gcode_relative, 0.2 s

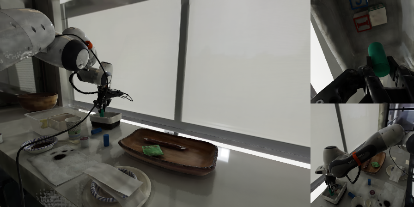R 725 390 112, 6 27 -96, -99 10 -4, 29. Camera 1 -468 407, 85 49 -21, 50 -86 3

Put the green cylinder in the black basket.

G91 G1 X-0.1 Y0.4 Z-7.6 A0.2 B-0.3 C-0.1 S0.3
